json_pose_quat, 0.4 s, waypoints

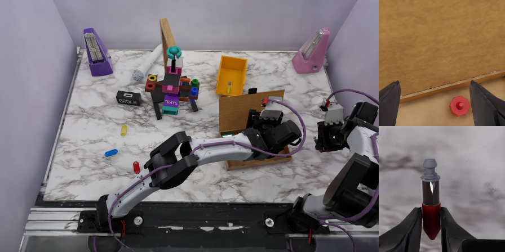R 252 -415 67, 48 9 -87, 17 -98 0, 13. L 322 -197 117, 93 -10 -35, -9 -100 4, 54. Camera -175 60 936, 50 -1 -87, 0 -100 1
{"right": {"position": [0.252, -0.415, 0.067], "rotation": [0.023, -0.964, -0.084, -0.249], "gripper": 0.013}, "left": {"position": [0.322, -0.197, 0.117], "rotation": [0.042, 0.822, -0.026, 0.567], "gripper": 0.054}}

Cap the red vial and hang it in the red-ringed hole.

{"right": {"position": [0.253, -0.414, 0.067], "rotation": [0.025, -0.963, -0.089, -0.254], "gripper": 0.000}, "left": {"position": [0.322, -0.213, 0.091], "rotation": [0.017, 0.820, -0.029, 0.571]}}
